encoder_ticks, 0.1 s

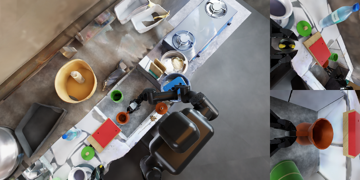R joints -19 -19 54 -90 9 29 47, 332 82 37, 1 68 -74, 100 -1 -1, 16. L joints 70 34 72 -116 27 15 -72, 180 535 301, 50 -41 -77, -64 -77 0, 29. Camera 245 97 1472, 13 -13 -98, -71 -70 0
1832,1827,2665,1026,2154,2379,2581,16,2847,2438,2867,727,2356,2222,1232,29

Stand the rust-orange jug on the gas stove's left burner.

1846,1739,2618,865,2128,2448,2632,0,2847,2438,2867,727,2356,2222,1232,30
